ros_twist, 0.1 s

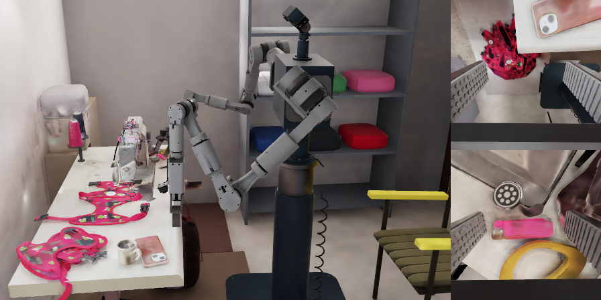R 573 -523 24, 45 31 -84, 58 -82 0, 81. L 430 437 178, 3 -1 -100, 1 -100 1, 81. Base. Camera 335 1684 846, -3 -94 -34, -100 4 0

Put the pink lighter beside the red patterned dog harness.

right_twist: {linear: {x: 0.001, y: 0.003, z: -0.011}, angular: {x: 0.00, y: 0.00, z: 0.00}}
right_gripper: {position: 0.081}
left_twist: {linear: {x: 0.000, y: 0.000, z: 0.000}, angular: {x: 0.00, y: 0.00, z: 0.00}}
left_gripper: {position: 0.081}
cmd_vel: {linear: {x: 0.000, y: 0.000}, angular: {z: 0.00}}
